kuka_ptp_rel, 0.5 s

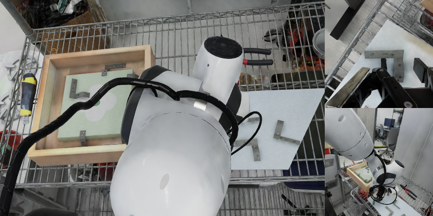R joints -27 53 14 -90 -3 129 36, 616 -131 23, -17 22 -96, 78 63 1, 47. Camera 295 -207 866, 44 17 -88, 6 -98 -16

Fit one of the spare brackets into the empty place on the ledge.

PTP_REL {A1 -0.17, A2 -1.38, A3 0.23, A4 -0.60, A5 0.10, A6 -0.82, A7 0.13}
GRIP(0.0)
